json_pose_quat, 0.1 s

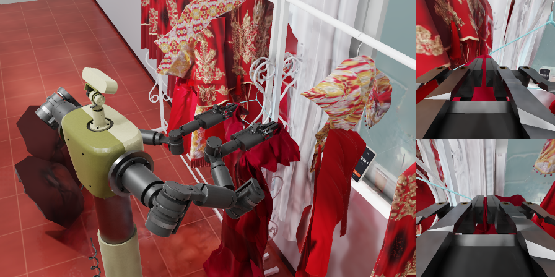R 778 -149 1243, 100 -4 4, -4 -100 -3, 6. L 784 109 1217, 100 -2 4, -2 -100 6, 6. Base. Camera -488 -1230 2298, 53 63 -56, 77 -64 0
{"right": {"position": [0.778, -0.149, 1.243], "rotation": [0.005, 0.691, -0.025, 0.723], "gripper": 0.006}, "left": {"position": [0.784, 0.109, 1.217], "rotation": [0.029, 0.691, 0.014, 0.722], "gripper": 0.006}, "base": [0.000, 0.000, 0.000]}

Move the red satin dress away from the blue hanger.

{"right": {"position": [0.778, -0.148, 1.241], "rotation": [0.005, 0.690, -0.025, 0.723], "gripper": 0.000}, "left": {"position": [0.784, 0.109, 1.215], "rotation": [0.027, 0.689, 0.012, 0.724], "gripper": 0.000}}
